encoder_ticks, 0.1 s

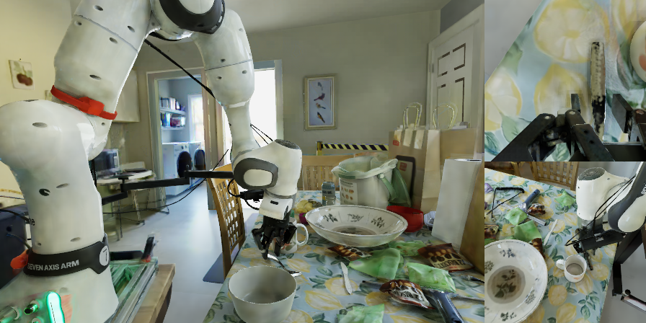R joints 8 27 20 -138 26 163 71, 410 267 27, -11 28 -95, 94 33 -1, 38. Camera 290 -489 380, 6 99 -10, 100 -6 -4
2140,2353,2281,482,2345,3907,2858,38

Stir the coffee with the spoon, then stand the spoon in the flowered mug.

2135,2381,2277,493,2338,3920,2843,39
